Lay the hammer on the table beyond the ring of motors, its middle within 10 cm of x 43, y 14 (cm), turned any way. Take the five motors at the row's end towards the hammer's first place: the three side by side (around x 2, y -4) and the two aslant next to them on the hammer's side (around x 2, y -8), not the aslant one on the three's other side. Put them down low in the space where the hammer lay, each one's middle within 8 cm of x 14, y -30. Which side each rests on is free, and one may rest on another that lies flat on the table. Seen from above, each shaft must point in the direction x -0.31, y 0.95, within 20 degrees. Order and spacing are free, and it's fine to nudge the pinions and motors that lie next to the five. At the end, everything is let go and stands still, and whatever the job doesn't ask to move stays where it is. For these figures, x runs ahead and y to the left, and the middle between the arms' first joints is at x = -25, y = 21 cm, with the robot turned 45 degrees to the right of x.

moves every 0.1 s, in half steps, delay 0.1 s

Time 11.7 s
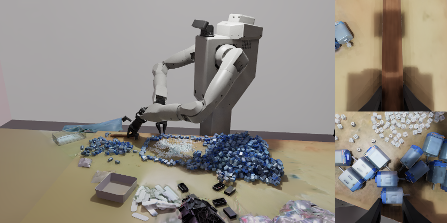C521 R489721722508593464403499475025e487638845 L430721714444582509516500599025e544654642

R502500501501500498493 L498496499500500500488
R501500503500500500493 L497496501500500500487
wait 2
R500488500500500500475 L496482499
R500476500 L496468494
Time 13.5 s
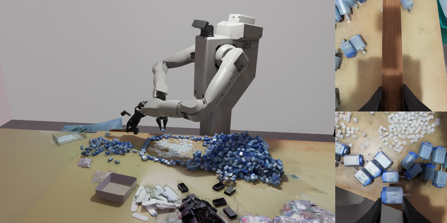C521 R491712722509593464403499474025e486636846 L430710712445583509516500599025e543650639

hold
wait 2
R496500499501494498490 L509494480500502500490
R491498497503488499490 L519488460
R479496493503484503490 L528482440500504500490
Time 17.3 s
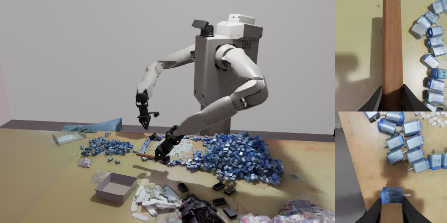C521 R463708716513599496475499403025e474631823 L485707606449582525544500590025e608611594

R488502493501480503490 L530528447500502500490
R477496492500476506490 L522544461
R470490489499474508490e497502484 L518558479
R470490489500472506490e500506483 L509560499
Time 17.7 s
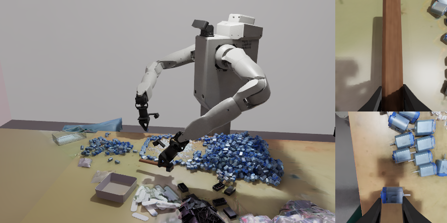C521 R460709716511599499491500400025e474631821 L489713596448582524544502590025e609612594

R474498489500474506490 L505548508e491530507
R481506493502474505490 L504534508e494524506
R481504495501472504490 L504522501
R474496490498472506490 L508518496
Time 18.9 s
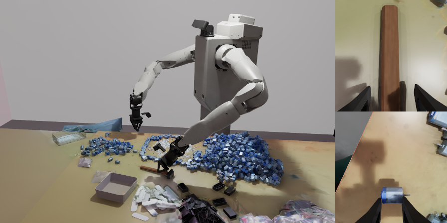C521 R444710715499600499546500411025e472630818 L489714599450582526547500589053e609614595

R478496496499484504490 L506444543500516500500
R480498497499484504490 L509466557500520500485
R479500499499482504490 L513484564499524497485
R479498499497482503490 L513490577501528498492
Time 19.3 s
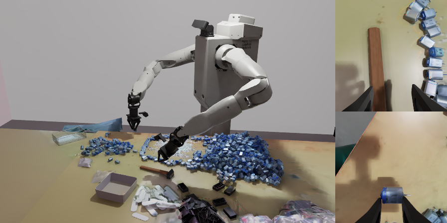C521 R440709715496600497558499418025e472629818 L490705611454582533560501580037e612610594

R479498499497482503490 L512490579501528498500
R478500501499482504490 L512492579501526498500
R477500500499482504490e490480498 L511492581500526500500e497514503
R477498500496484505490e490474498 L511492581500528500500e494516504
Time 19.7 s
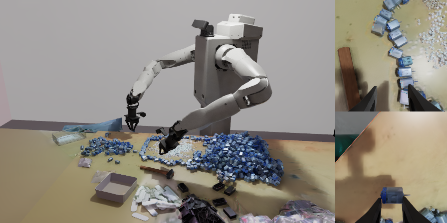C521 R437710714496600494567499426025e471627817 L492702623460583540572501569038e611610594

R472494501498482506490 L515496582501528498500
R472492501496482505490 L524506587502528494500
R470492502498484506490 L514498584499528496500
R471494502499484504490 L513494581499528497500
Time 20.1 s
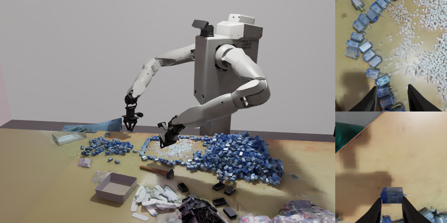C521 R434711715494599492576499435025e469622817 L494701638470583546584501554038e609612594

R468490499496484505490 L508490577498528499500
R465486496495482507490 L508494577497528497500
R475490493496482505490 L512498579495528496500
R475494497499482504490 L510498578495526496500
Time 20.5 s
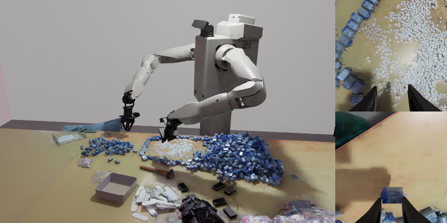C521 R429711716493599488583499444025e467616817 L495699652480585549593501537038e603614595

R475496497497482503490 L511498581494526498500e469526508
R474494497496482505490 L510500578494526498500e466530511
R475496497496484505490 L513502577495526496500
R474494495497482503490e504512501 L520510580494526494500
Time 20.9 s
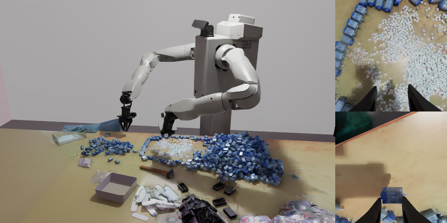C521 R425711717493599486589500455025e466613817 L497698666489587547598502520038e596618596

R476496496495480502490e506520502 L514506579491526497500
R479502499495486502490 L507500575492526499500
R488518510498484499490 L507498575491526501500
R480512510499482502490 L509502576489526500500
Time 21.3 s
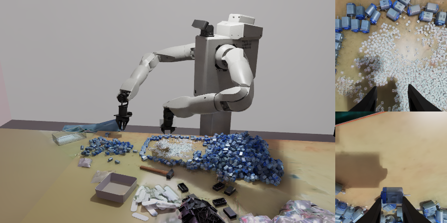C521 R422713718496598482595498469025e466614816 L499699681499591541600501500038e586622599

R473498499497484503490e504516499 L513506571490524498500
R471488485494484504490e507524498 L510504574489526500500
R484508492494482500490 L509504576487526502500e440532530
R494530511500484500490 L509504569489524500500e447534530
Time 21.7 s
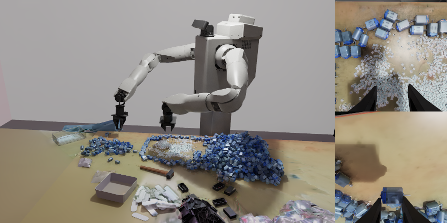C521 R416710715495597477598500480025e466615816 L501700692504594533599501485038e576625603

R497530508502488501490e506522494 L510506578491524501500
R496518494499490502490e507528492 L515510576489526500500
R502520490498492499490 L515508569489524502500
R507526498 L508502573490524505500e445530542
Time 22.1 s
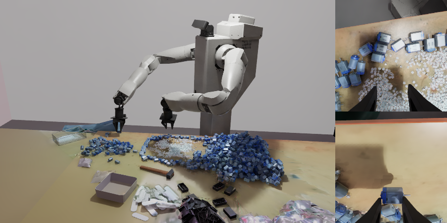C521 R414715717496597478599501487025e467618815 L503702707509597524594500466038e564631610

R505522498 L506502572490526505500e445536546
R506518496 L506504570490522503500
R504512495 L516524555494516500500
R503508497 L511536529496510501500
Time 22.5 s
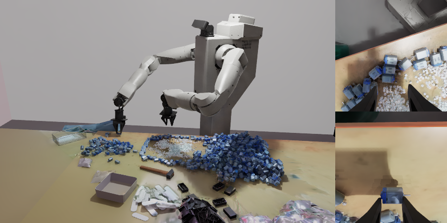C521 R415717717497597478599500487025e467619814 L504702719508598518589501454038e556635616

R504506495e504514499 L504536512e510540520
R504506495e504514499 L500532506498502499500e517542519
R507510498 L514532514
R502506501 L516524510
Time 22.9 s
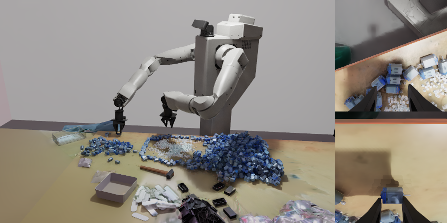C521 R415718717496597477599501488025e468620814 L503708720508598516588501453038e556640619

R500502500500500500515 L505514504
R499498497500500500515 L502516501
R501498498500500500514 L503520499e514524509
L502520501e517526511
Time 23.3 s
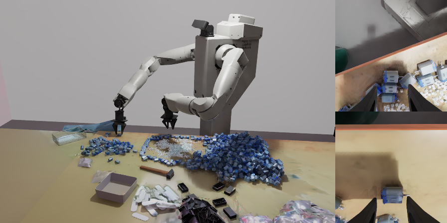C521 R415719717497597478599501487039e468621814 L503710720507598516588501452038e557642621

L509522503
L512518502
L506508502
L504506501
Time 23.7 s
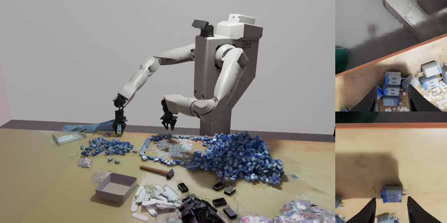C521 R415719717497597478599500487039e468620814 L503712720508598516588501453038e558645622

L504504501
L504504499
L504504499
L504504501
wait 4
R500478500 L502510505499504502500
R500454500 L503518514499506502500
R516438510497502501500 L504526512
R521430525495508502500 L501526509
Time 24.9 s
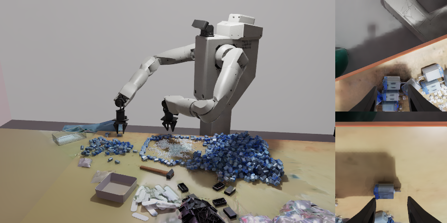C521 R419714716498598478599499488039e468619818 L504715722508598515587500450038e558646623

R525438537495510502500 L499526502e515524512
R538468548497512501500 L502520501e515524512
R554486551496514501500 L506520502
R568498552494514498500 L506516502
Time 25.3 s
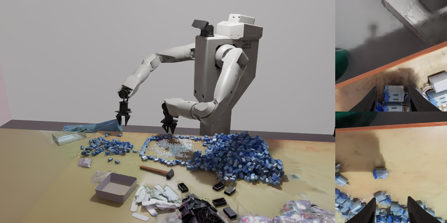C521 R426702722492596473597502478039e471618832 L505720722509598515587500450038e560649625

R552508544497510497500 L497508501
R548508545499510497500 L497504501
R549498546497512501500e528500559 L497504501
R568488542494512500500e531494568 L497506501
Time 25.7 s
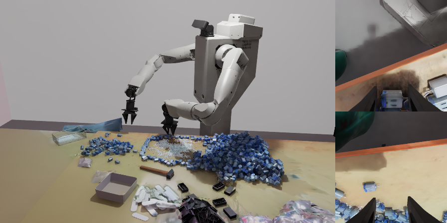C521 R437702730490596472595501470039e477620843 L504721722509598515587500450038e560650625

R546496538496508499500 L497504501e508512507
R539496540496510501500 L499502502500500500479e509512505
R543492541495514502500 L505502504501500498479
R570490542494514500500 L504500501500500500489
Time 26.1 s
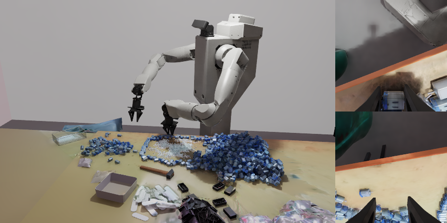C521 R445700737486594470593501463039e482620853 L504722722508599515587500450025e561651626

R550502539498510499500e522484544 L500500500500500500492
R547502540498510499500e523480542 L500498500500500500492
R543488541497512503500 L500498500500500500492
R549472535492514505500
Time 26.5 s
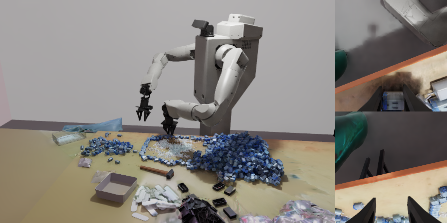C521 R455700743485594469590501457039e488619861 L504722722508599515587500450025e561652626

R540492536496510501500
R544504537499508497500
R536500534497510501500
R533494520497508501500
